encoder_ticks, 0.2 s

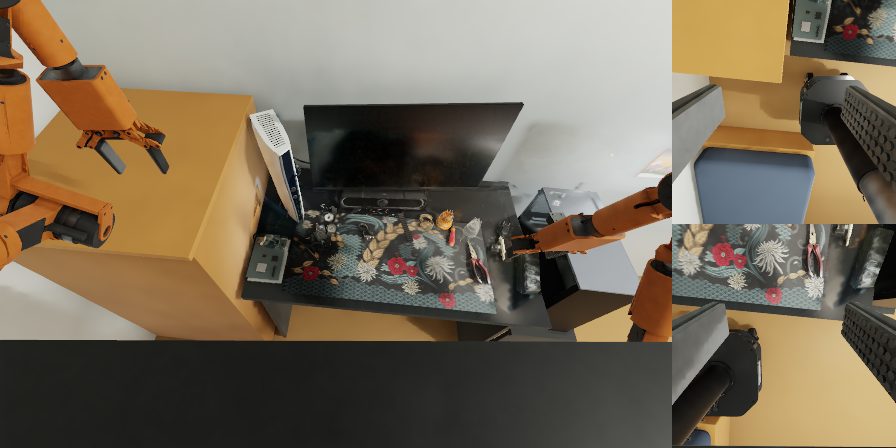R joints 122 -67 -84 -116 29 134 8, 374 -399 429, 25 1 -97, 0 -100 -1, 71. L joints -141 -81 114 -109 -50 147 -54, 459 362 600, -1 -1 -100, 0 -100 1, 73. Torso joints 210. Base. Camera 56 -1 1039, 54 1 -84, 1 -100 -1
3440,1287,1091,725,2376,3570,2137,71,443,1126,3350,802,1479,3717,1435,73,210,0,0,2048

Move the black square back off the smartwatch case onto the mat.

3440,1287,1091,725,2376,3570,2137,71,443,1126,3350,802,1479,3717,1435,73,210,7,0,2061
